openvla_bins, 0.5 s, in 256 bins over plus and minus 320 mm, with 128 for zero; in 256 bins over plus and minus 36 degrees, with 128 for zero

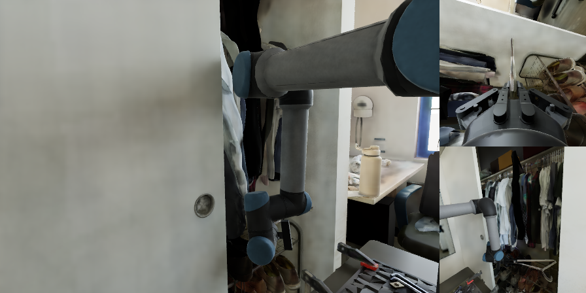R 210 311 864, 34 7 94, 10 99 -11, 15. Camera 405, -3 -99 -12

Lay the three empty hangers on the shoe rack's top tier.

124 173 141 166 110 139 0
